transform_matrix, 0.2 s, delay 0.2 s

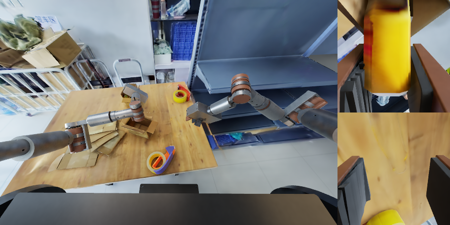R 510 -123 148, 27 45 -85, 0 88 47, 35. L 781 232 145, 89 23 -38, 4 81 59, 18. Base. Head 0 52. Camera 156 -3 652, 63 1 -78, 0 -100 0
right matrix: -0.963 0.002 0.269 0.510 0.128 0.883 0.452 -0.123 -0.237 0.470 -0.850 0.148; gripper: 0.035
left matrix: -0.446 0.044 0.894 0.781 0.545 0.806 0.232 0.232 -0.710 0.591 -0.383 0.145; gripper: 0.018
base: 0.000 0.000 0.000
head: 0.000 0.908

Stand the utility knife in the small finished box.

right matrix: -0.963 0.001 0.269 0.510 0.128 0.883 0.453 -0.123 -0.237 0.470 -0.850 0.148; gripper: 0.033
left matrix: -0.438 0.046 0.898 0.782 0.559 0.796 0.232 0.234 -0.704 0.604 -0.374 0.147; gripper: 0.040
